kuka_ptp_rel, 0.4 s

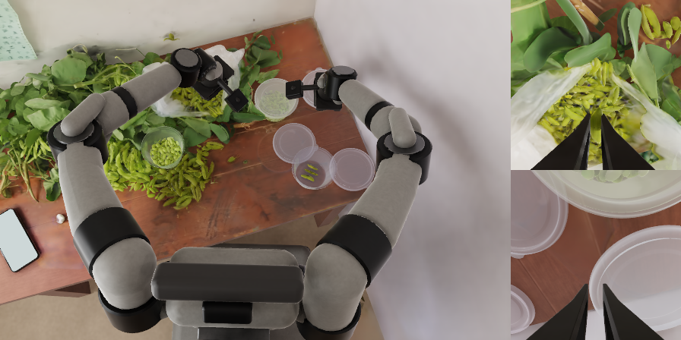R joints -65 28 -85 -61 10 20 -52, 508 -208 64, 2 0 -100, 100 1 2, 14. L joints -65 26 -74 -75 -21 1 -69, 509 90 124, 5 6 -100, -74 68 0, 10. Camera -27 -28 1186, 29 0 -96, 3 -100 1

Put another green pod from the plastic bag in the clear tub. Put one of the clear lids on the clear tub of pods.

R: PTP_REL {A1 -1.68, A2 1.01, A3 -0.47, A4 -1.81, A5 0.85, A6 0.62, A7 -0.66}
R: GRIP(0.0)
L: PTP_REL {A1 0.05, A2 -0.02, A3 0.04, A4 0.05, A5 -0.02, A6 -0.06, A7 0.02}
L: GRIP(8.2)
